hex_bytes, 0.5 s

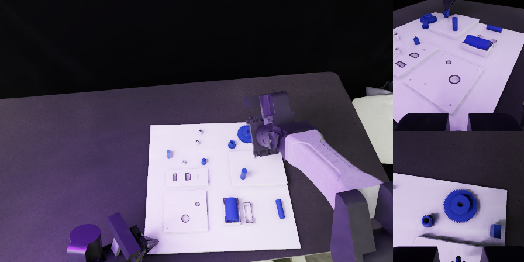R 165 745 453, -11 81 58, 98 0 19, 9. L -107 798 219, 75 39 54, 58 0 -81, 0. Camera 814, 0 82 57, 100 0 0

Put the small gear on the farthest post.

82F7F47CA80A8107F7FFF801807808800800800FFF
